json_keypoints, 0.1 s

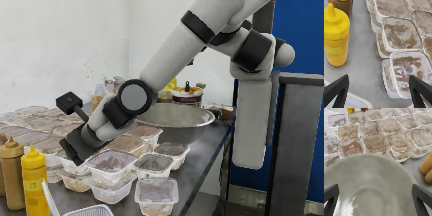R 385 -288 342, 32 82 -48, 93 -36 0, 89. L 333 427 213, 70 -41 -58, -28 -91 31, 72. Camera -99 957 486, 38 -89 -25, -92 -40 2
{"right": {"points": [346.6, -386.7, 399.4, 334.0, -268.7, 342.2, 435.2, -308.0, 341.9]}, "left": {"points": [248.6, 476.6, 282.7, 320.4, 385.3, 227.7, 345.7, 469.0, 198.9]}}

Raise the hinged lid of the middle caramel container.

{"right": {"points": [346.7, -386.5, 399.3, 333.5, -268.3, 342.1, 435.9, -308.1, 341.7]}, "left": {"points": [211.6, 441.8, 267.4, 288.5, 352.1, 221.2, 305.7, 423.9, 184.1]}}
